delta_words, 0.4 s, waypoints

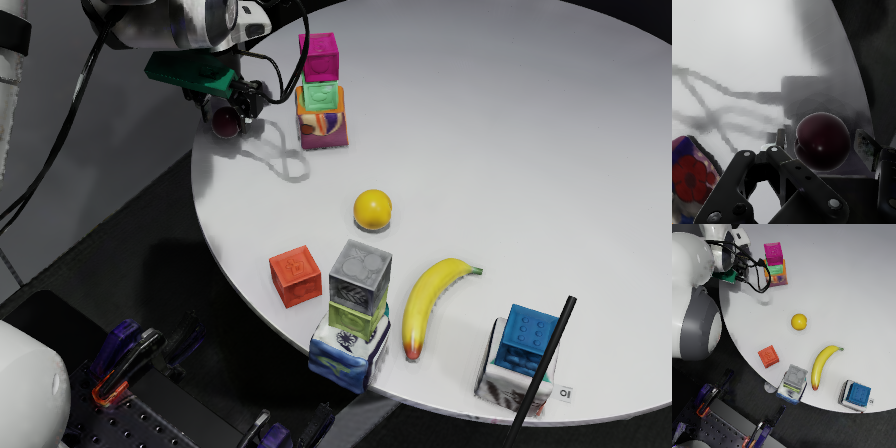R -186 732 837, 0 100 0, -93 0 37, 71. Camera 754, 0 77 64, 100 0 0

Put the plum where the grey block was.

R left 1 up 11 near 2 tipaway 0 close 59
